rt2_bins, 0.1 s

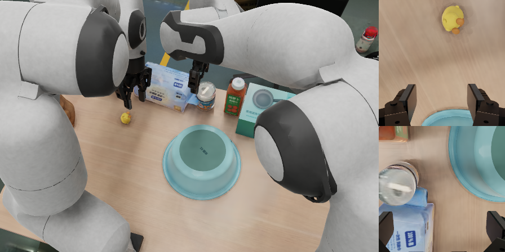R 486 117 206, -7 3 -100, -99 8 8, 85. L 416 299 133, -37 -8 -92, 86 -41 -31, 48. Camera -109 -14 968, 49 13 -86, 26 -97 0

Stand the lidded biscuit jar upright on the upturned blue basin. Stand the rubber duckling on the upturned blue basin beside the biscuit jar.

0 132 131 126 126 126 133 0 128 130 127 128 126 122 111
